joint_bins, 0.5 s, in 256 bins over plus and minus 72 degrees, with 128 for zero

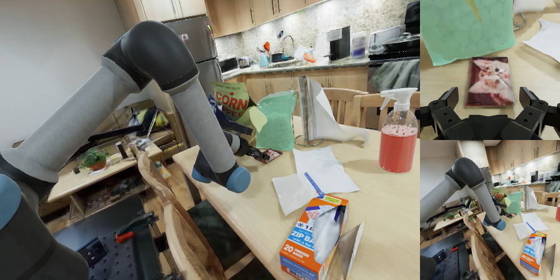R joints -170 -27 104 -216 -95 4, 690 234 31, 76 4 -65, 6 -100 0, 85. Camera 230 -385 460, 36 85 -38, 85 -46 -24

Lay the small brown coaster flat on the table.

128 131 124 129 128 127 255
